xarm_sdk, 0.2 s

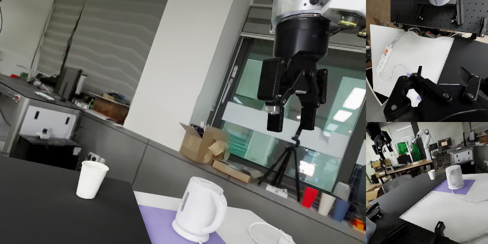R 305 87 405, -6 -29 -95, -16 95 -28, 88. Camera 53 409 367, 88 -47 -1, -43 -84 33
arm.set_servo_cartesian([305.2, 86.8, 404.9, -163.6, -5.9, -172.4])
arm.set_gripper_position(850)

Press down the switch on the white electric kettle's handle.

arm.set_servo_cartesian([315.3, 80.1, 402.1, -164.1, -5.4, -172.3])
arm.set_gripper_position(466)
